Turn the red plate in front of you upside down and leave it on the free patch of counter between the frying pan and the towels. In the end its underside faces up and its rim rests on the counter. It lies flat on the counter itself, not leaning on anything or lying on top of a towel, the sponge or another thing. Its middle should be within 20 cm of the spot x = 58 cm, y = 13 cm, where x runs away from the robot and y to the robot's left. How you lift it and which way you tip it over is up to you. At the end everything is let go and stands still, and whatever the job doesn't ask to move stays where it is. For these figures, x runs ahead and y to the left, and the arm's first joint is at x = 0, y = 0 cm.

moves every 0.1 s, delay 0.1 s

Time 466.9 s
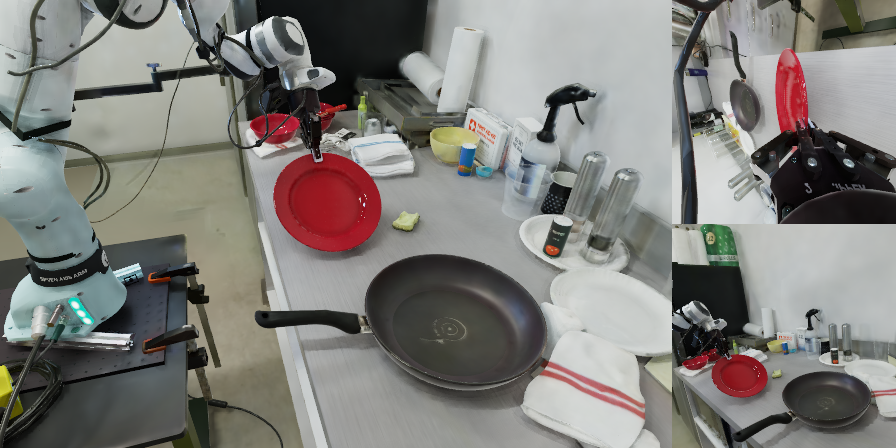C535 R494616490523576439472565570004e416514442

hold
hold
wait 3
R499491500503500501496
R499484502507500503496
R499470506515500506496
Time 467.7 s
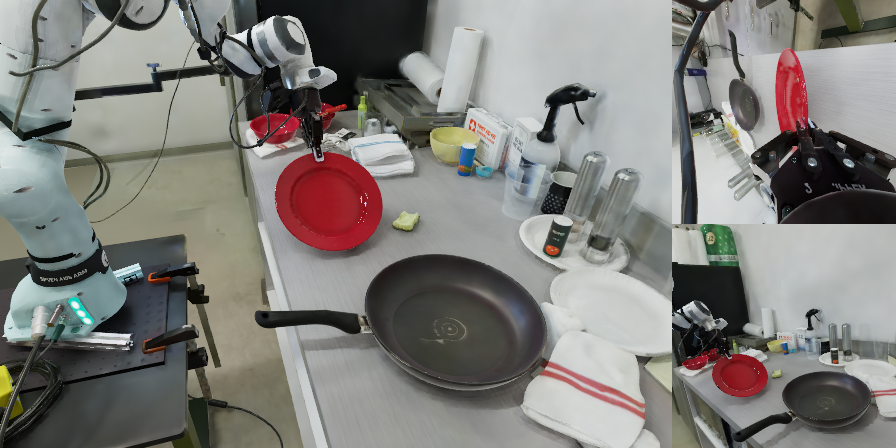C535 R495616491523576440472565571004e416514442

R499458509521500508496
R499450511525500508496
R498447513526500508496
R497451516526500507496
R496457519526499507496
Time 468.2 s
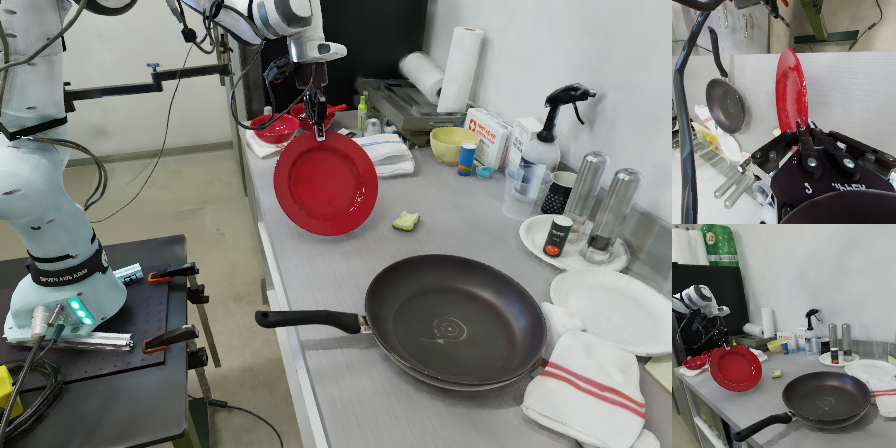C535 R495603497512591461467541585004e411508436

R496463522526499507496
R497468523526500508496
R498473523526500508496
R500476524526501508496
R501481522526501508496
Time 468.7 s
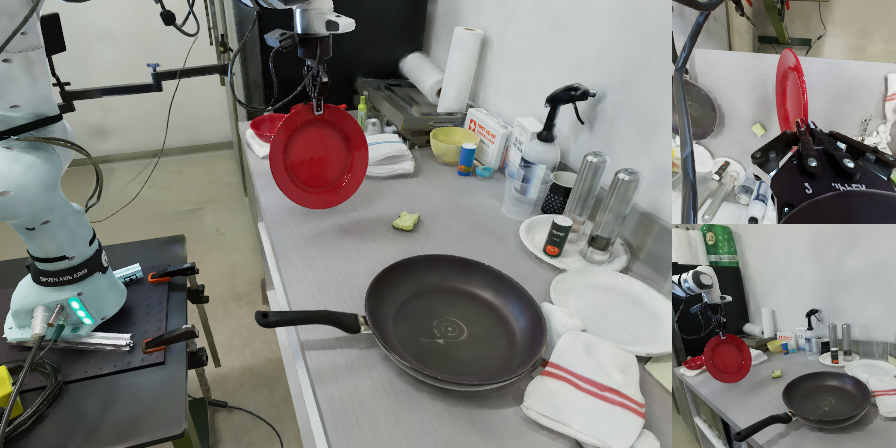C535 R494590506501600493464507593004e405504430

R502485521526501507496
R503491519526501507496
R503495516526502507496
R503502511525502508496
R504508507525503508496
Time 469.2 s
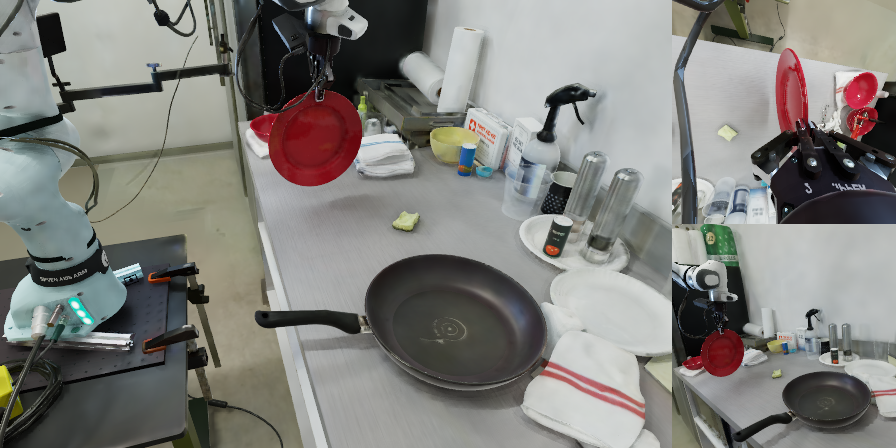C535 R494585514488596525464472589004e406504427

R506515501525503508496
R508520498526503508496
R510525492526504508496
R512528487525504508496
R513531479525504509496
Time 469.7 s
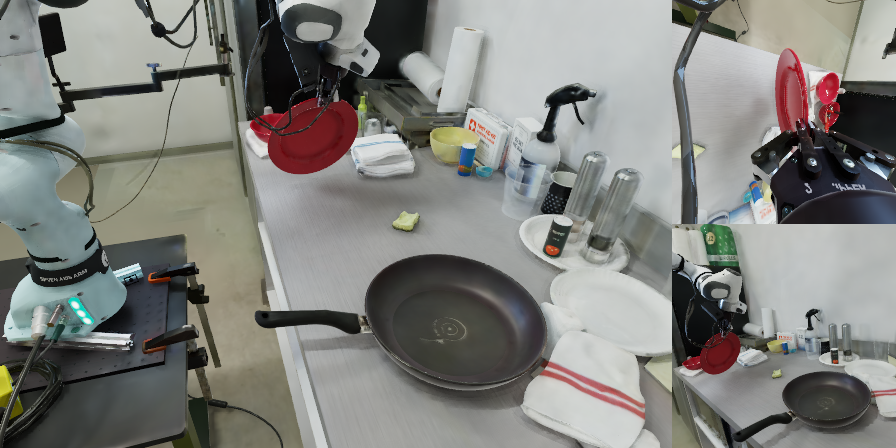C535 R495590515476581554469441574004e409505423

R515532474524504509496
R514531469518504507496
R513529466512504505496
R512527466506503504496
R510524467503503503496
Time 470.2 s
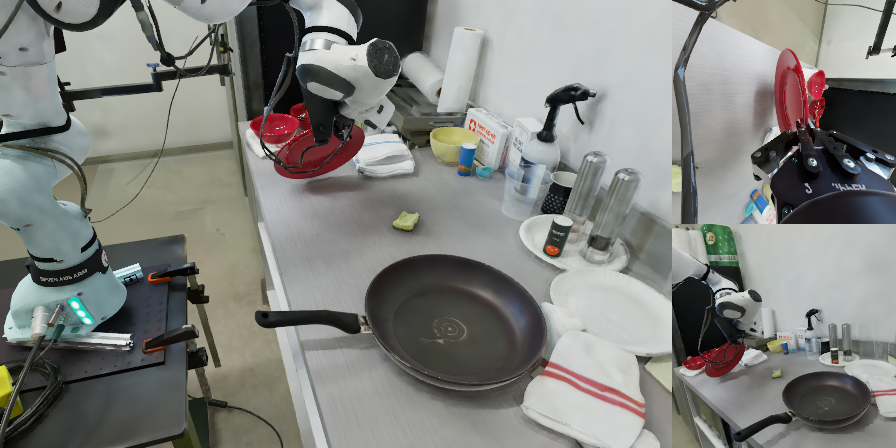C535 R501602505471564572475423559004e418510417

R510526466502503503496
R512533462500503502496
R514544458
R516555453
R516565453498502501494
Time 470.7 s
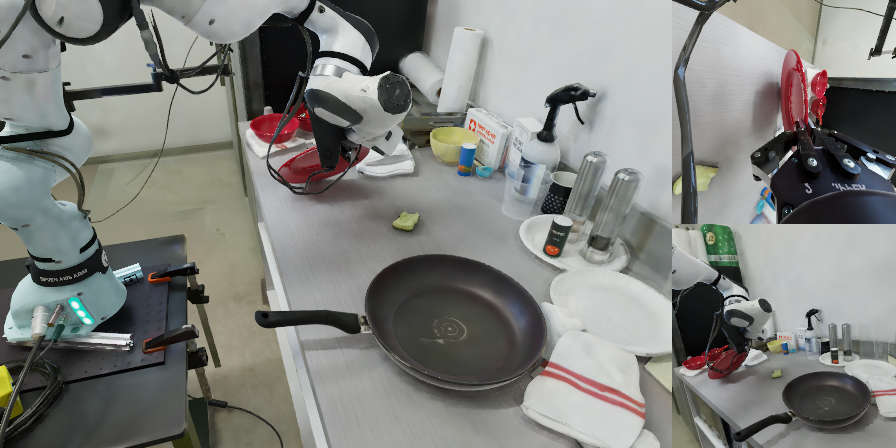C535 R505609495471560575477420555006e423513413

R515572455497501501493
R512577461496501500491
R510579467495500500490
R507574476495500500488
R505568482494500500487
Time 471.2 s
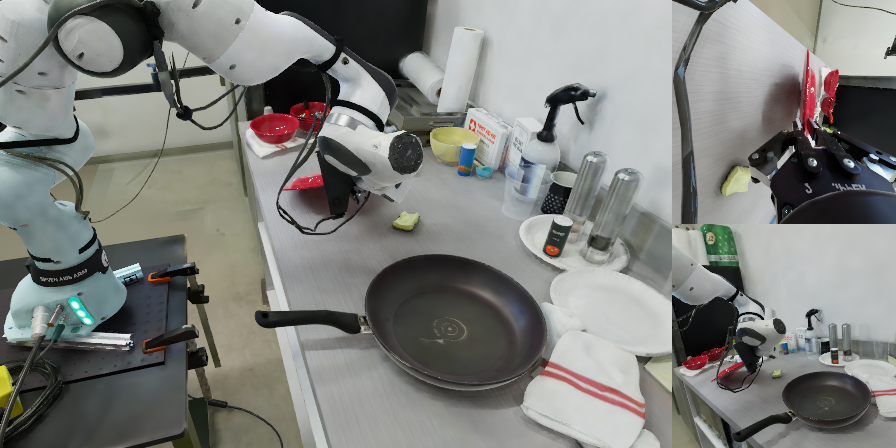C535 R510627482472558577478418553014e432521408

R503558487494500500485
R502550489494500499484
R502541490494501499483
R502536491493501499482
R502529491493501499490
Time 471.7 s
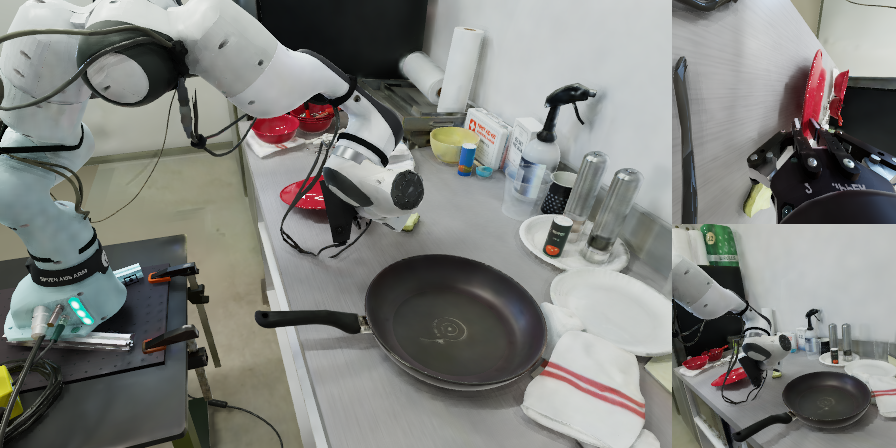C535 R510641480471557577479418553018e438528407

R502524492493501499490
R501521492493501499490
R501520492493501499490
R501520492493501499490
R501520492493501499490
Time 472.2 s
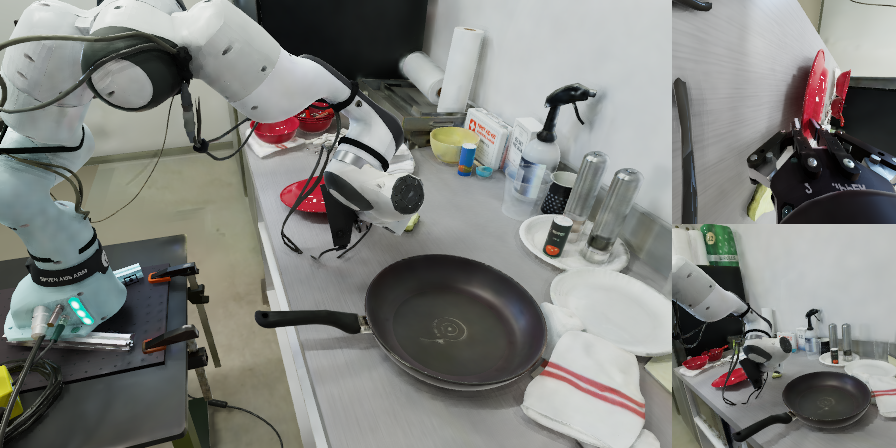C535 R511643480471557577478418553019e439530406

R500518492494501500490
R499512494496501500490
R499505496497501501490
R499500497
R499498498
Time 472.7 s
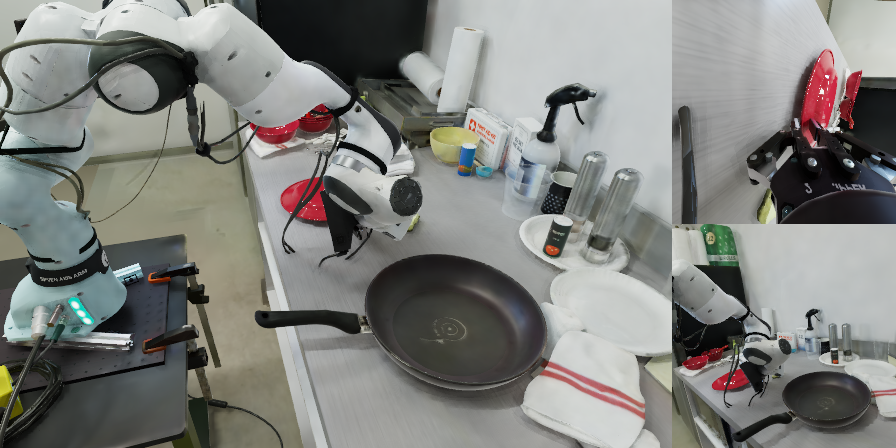C535 R511648479471561574477421557020e440531407

R499497498
R499496498
R499496498500501500516
R499496498501501500516
R500496496501501500517
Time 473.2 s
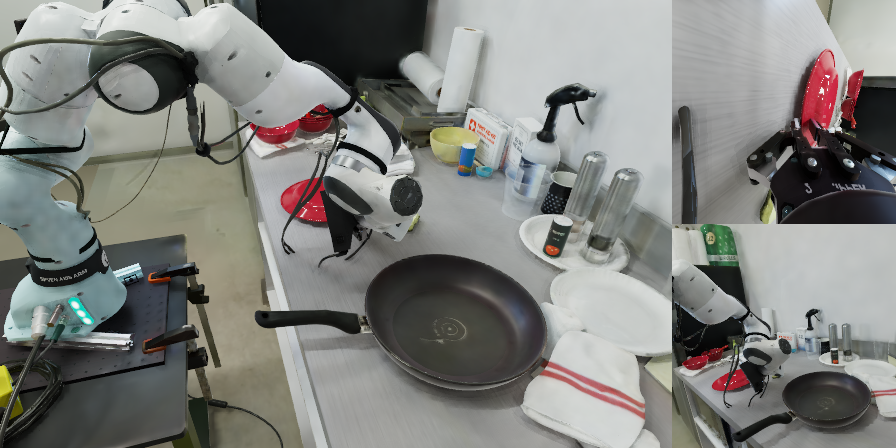C535 R511649478472562573478422558021e440531407

R500495495501500500514
R501494491501500501505
R501497487
R503490484
R504484482503499501500
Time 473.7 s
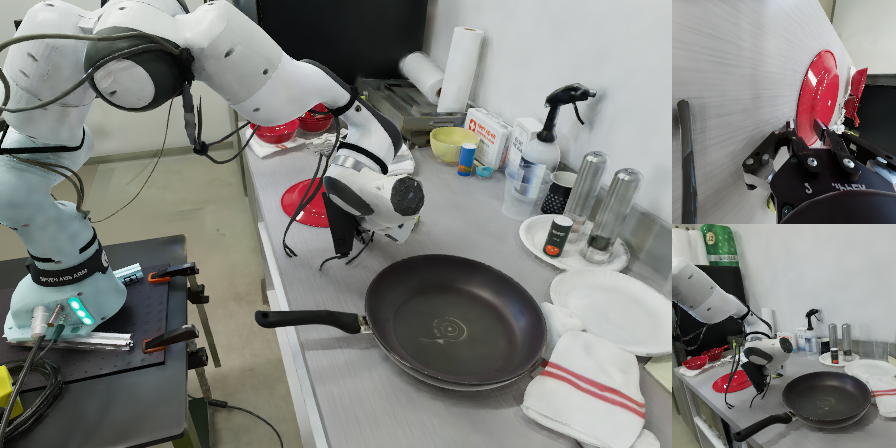C535 R513649474474564572478423560036e439530407

R503464485500498500540
R502445489496498499540
R500428496491498497540
R497418500487498496536
R492421503486498496527
